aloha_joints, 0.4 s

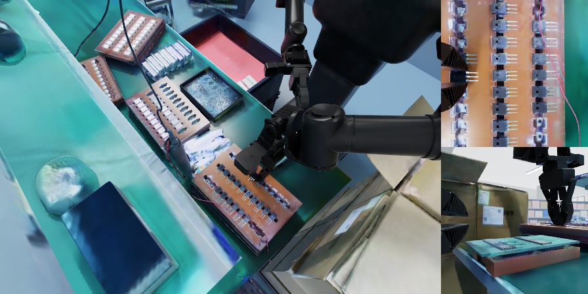R joints 40 -34 30 -131 -88 5 14, 229 20 76, 66 75 0, 0 0 -100, 9. L joints 83 152 73 -82 160 30 66, 531 90 70, 22 2 -98, 2 -100 -2, 15. Camera 780 220 757, -30 -35 -89, -75 66 -1
[1.443, 2.654, 1.275, -1.429, 2.790, 0.527, 1.151, 0.16, 0.691, -0.587, 0.522, -2.295, -1.539, 0.095, 0.239, 0.10]

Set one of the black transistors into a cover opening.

[1.432, 2.647, 1.284, -1.441, 2.806, 0.529, 1.171, 0.07, 0.691, -0.587, 0.522, -2.295, -1.539, 0.095, 0.239, 0.11]
